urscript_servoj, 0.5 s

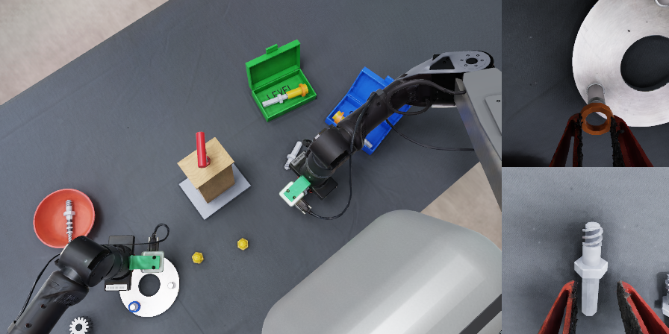R joints 12 138 -49 -32 -83 -4, 301 -178 36, 1 11 -99, 100 7 2, 26. L joints -22 137 -71 20 81 61, 411 253 55, 1 -1 -100, -78 63 -1, 24. Camera 222 61 919, 21 -17 -96, -63 -77 0
servoj([0.2059, 2.4103, -0.8616, -0.5502, -1.4506, -0.0664]) # right
rq_move(189) # right
servoj([-0.3794, 2.3887, -1.2341, 0.3483, 1.4108, 1.0576]) # left
rq_move(195) # left

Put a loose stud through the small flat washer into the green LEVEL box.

servoj([0.1518, 2.4096, -0.9069, -0.5855, -1.4205, -0.0982]) # right
rq_move(197) # right
rq_move(229) # left
